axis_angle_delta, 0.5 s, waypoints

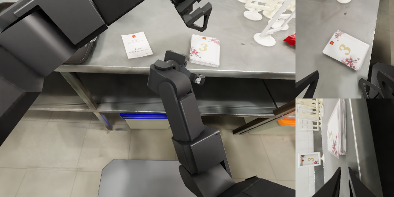R 577 -104 17, 74 -56 -38, -39 11 -91, 13. L 637 -122 142, 16 -63 -76, -97 -24 0, 99. Base. Camera 220 25 366, 50 -1 -87, 1 -100 2

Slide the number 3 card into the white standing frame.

right position: 0.3 -0.1 0.1; rotation: -0.89 -0.45 0.09 0.2; gripper: 1.4
left position: -0.2 -0.3 0.0; rotation: 0.15 -0.22 -0.96 0.3
base: 0.0 0.0 0.0
